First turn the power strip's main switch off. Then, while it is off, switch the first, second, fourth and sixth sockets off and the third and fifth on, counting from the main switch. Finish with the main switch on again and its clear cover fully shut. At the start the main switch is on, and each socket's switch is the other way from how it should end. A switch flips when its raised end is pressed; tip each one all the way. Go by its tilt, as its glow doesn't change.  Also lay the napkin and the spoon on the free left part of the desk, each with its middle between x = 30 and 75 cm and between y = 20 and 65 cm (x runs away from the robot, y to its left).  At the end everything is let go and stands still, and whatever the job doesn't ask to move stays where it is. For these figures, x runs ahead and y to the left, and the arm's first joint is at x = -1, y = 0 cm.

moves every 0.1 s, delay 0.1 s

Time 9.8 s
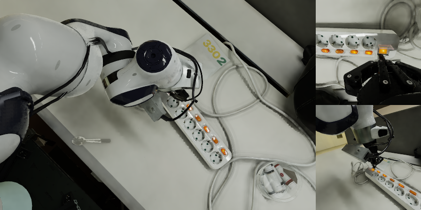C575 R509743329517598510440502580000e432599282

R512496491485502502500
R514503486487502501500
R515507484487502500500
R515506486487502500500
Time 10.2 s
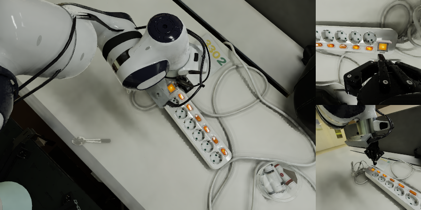C575 R511741330512599498440509580000e427600287

R514504488487502500500
R514502489487502500500
R512499490489502499500
R510497491492502498500
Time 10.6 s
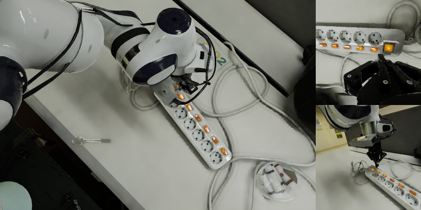C575 R513743328510599490440514579000e429603290

R507496491494502498500
R505495491494502498500
R504495491494502498500
R505495491494502498500
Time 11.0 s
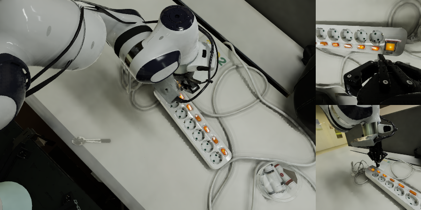C575 R514743328510599488440516578000e429604292

R504496493496502498500
R502497496497502498500
R501499497
hold
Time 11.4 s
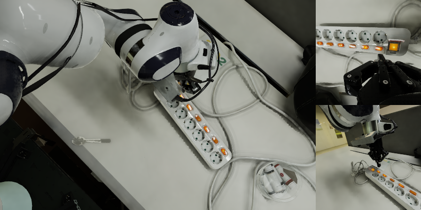C575 R515742326512598484442520579000e428604292

hold
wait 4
R499505500
R498511499
R497516498
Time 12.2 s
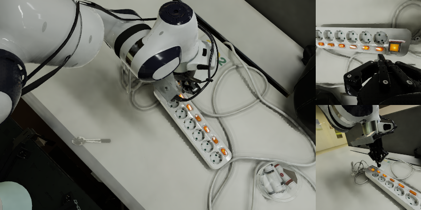C575 R515742326512598483442521579000e428605293

R496520498
R496520500
R495518501
R494516502503500500500
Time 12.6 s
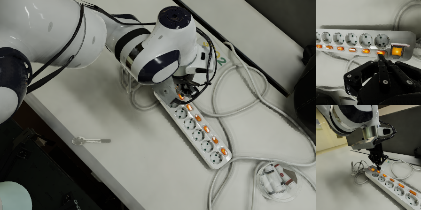C575 R515747324512597481442522578000e429607294

R494515503503500500500
R493515502503500501500
R492517501503501501500
R492516500503501501500
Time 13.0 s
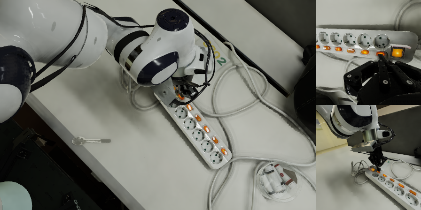C575 R515749324513597481442523578000e429608295

R492516500503501501500
R497496503503501501500
R502476505503501501500
R508474498503501501500
R513474489503501502500
R515487478
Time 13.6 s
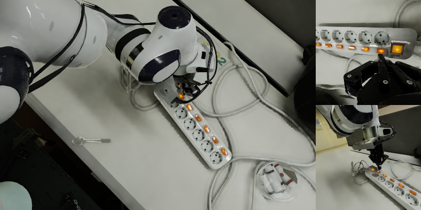C575 R517746325513598482442522579000e429607294

R515501470
R508512475501498502500
R499518485501498502500
R493520495502497501500
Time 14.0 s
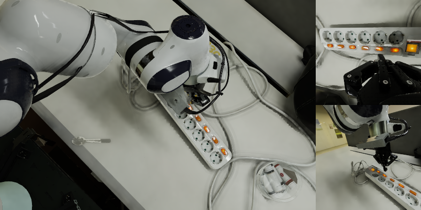C575 R522745317512598482444522580000e432606291

R491520501503497501500
R491518502503497501500
R492516500503498501500
R492515499503498501500
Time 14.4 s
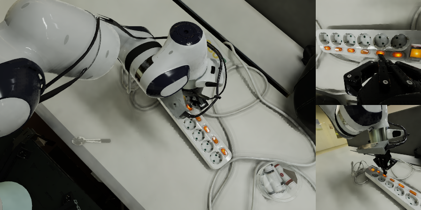C575 R521749316512597481443522579000e433608292

R491516499503499501500
R491516499503499501500
R491516498503499502500
R496496501503499502500
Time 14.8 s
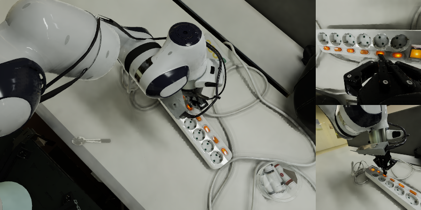C575 R521749316513597482443522579000e433608292

R500476503502499502500
R509474493502499502500
R516474482502499502500
R521487470502498502500
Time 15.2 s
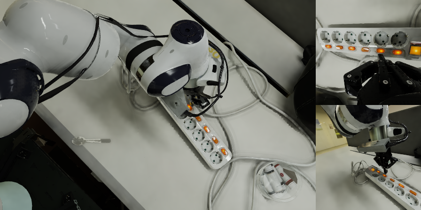C575 R523746316513598482444522580000e433607291

R522500462502498502500
R516507467502498502500
R507513481502498501500
R499518495503497501500
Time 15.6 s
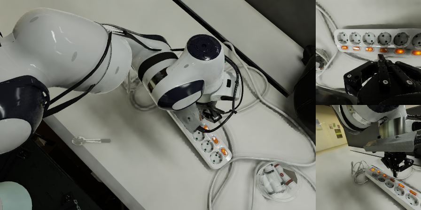C575 R530745305512598481444522580000e437607288

R494520503503497501500
R492520505503497501500
R494517503503497500500
R495515502503498500500
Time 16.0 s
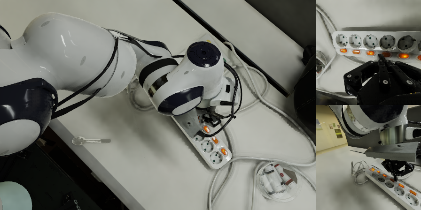C575 R529749304512598481443522579000e438609288

R494515501503498501500
R492516500503499501500
R492516500503499501500
R492516500503499501500
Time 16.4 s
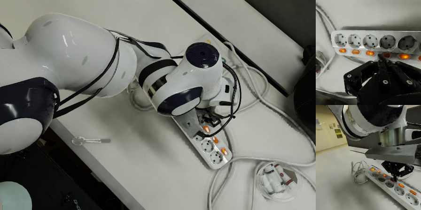C575 R529750304512597481443522579000e439609288

R497496502503499501500
R502476505503499501500
R504475503503499501500
R504476500503499502500
R503480496502498502500
R502486493502498502500
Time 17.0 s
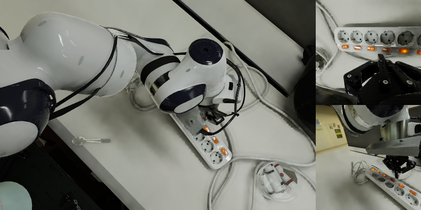C575 R531745305513598482444522580000e438608287

R502489492501498502500
R501492493501498502500
R499493496501497502500
R498494498501497501500
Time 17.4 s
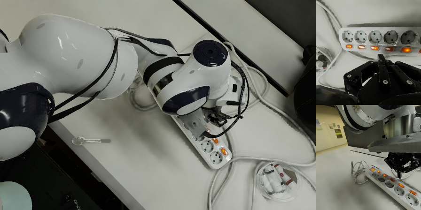C575 R533744303512598482444521580000e438607286

R498494499502497501500
R497494499502498501500
R497494499502498501500
R497495500
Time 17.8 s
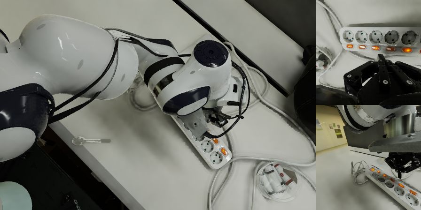C575 R533743303512598482443522579000e438606286

R496496500
R494498500
R494500501
R495501501
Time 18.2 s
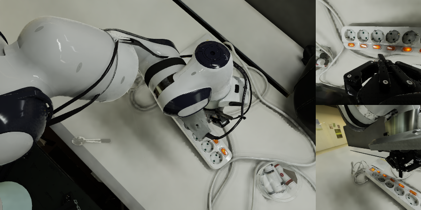C575 R533742303512598484442521579000e438605285

R497501501
hold
hold
hold
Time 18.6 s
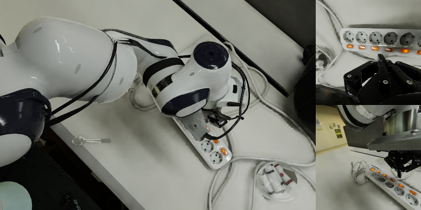C575 R532742303512598484442520579000e438605284

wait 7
R504509495
R507517490
R505523489
R503527491
R501526495
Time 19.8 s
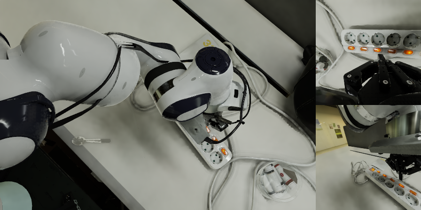C575 R532744301511598484443519580000e439606284

R499524499
R499521500
R499519500
R499517499
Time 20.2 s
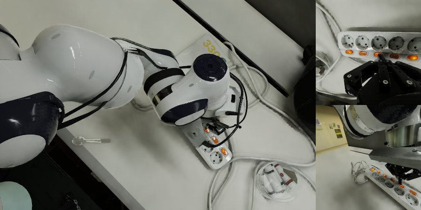C575 R532749300511598484443519580000e441608285

R499519498
R500516497
R500516497
R505496500
R510476502
R518475492
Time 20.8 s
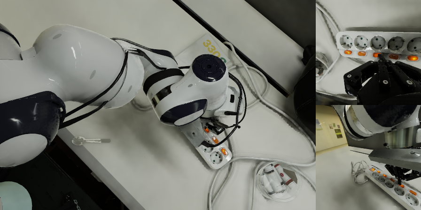C575 R532750300512598485443519580000e441608284

R524475481
R527490468
R527505460
R522512466
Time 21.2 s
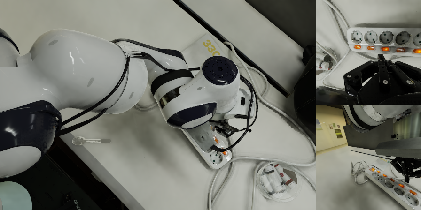C575 R538744295512598486443519580000e442606281

R513519480
R507523494
R504524503
R503524505
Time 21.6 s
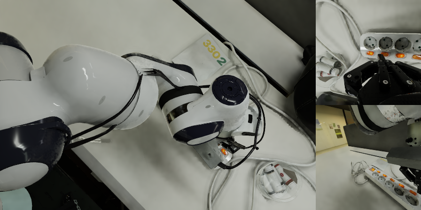C575 R540746287511598485443519580000e445608279

R504522503
R505520501
R505519501
R504518501
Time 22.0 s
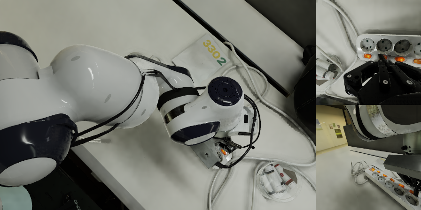C575 R539751288511598485442519579000e446610280

R504517501
R504517501
R509497504
R514477506
R517475502
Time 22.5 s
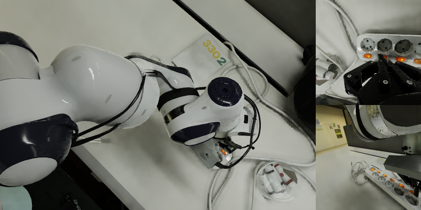C575 R540750288512598485442519579000e446610280

R518476495
R515491485
R513506479
R508517481497499501500
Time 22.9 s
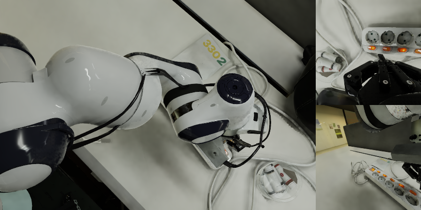C575 R544744287512598486443519580000e446608278

R504523488
R502525495
R502524500
R503522501
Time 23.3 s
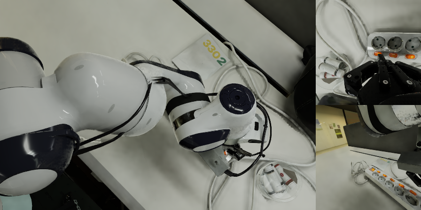C575 R544748283511598484443519580000e448610277

R503520501
R503518500
R503519499
R503517498
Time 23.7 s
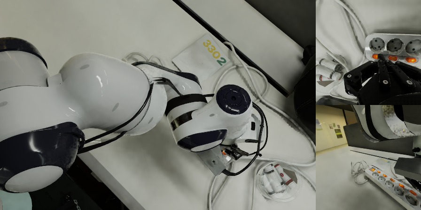C575 R543751283511598484442519579000e449611278

R503516498
R508496501
R513476503
R513469505
R509464505
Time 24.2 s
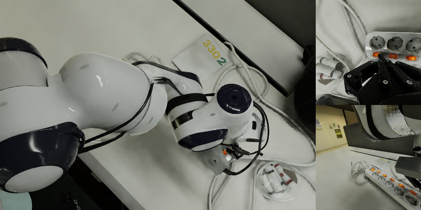C575 R544749284512598485442519579000e448611278

R504473502
R501484499
R500494497497499501500
R499500495497499501500
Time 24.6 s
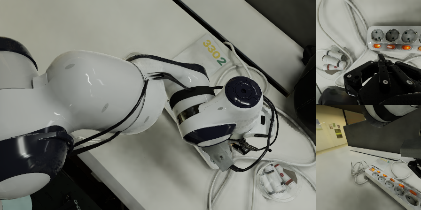C575 R546741286512598487443518580000e446607276

R499502495497499501500
R499502495497498500500
R500501496497498500500
R500501496497499500500
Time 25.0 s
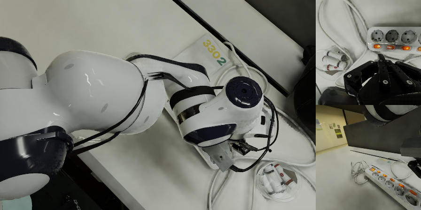C575 R546741286511598486443518580000e446607276

R500502498
R500502499
R501502500
R501502500
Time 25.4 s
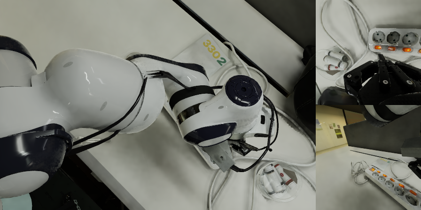C575 R546741285511598484441519579000e446607277

hold
R502500500
R502499501
R502499501
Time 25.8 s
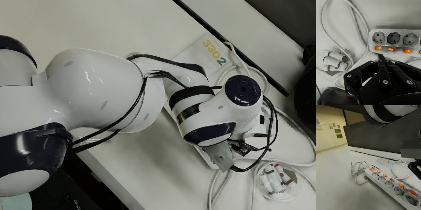C575 R546741285511598484441520579000e446607277

R502499501
R502499501
R493498513501500503500
R483497525502500506500
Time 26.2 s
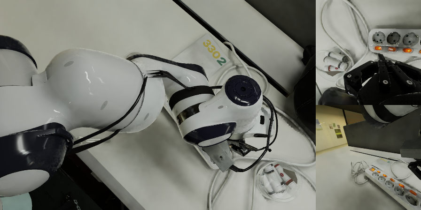C575 R546741285511598484442520579000e446608277

R478496530502500508500
R472495537503500510500
R468494540504500511500
R465493541505500511500
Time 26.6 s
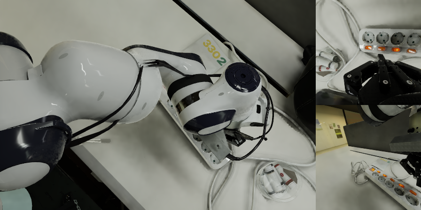C575 R540741292505598483440516579000e445607279

R473493531505501509500
R471493532505501508500
R469494534505502509500
R464494540505502510500
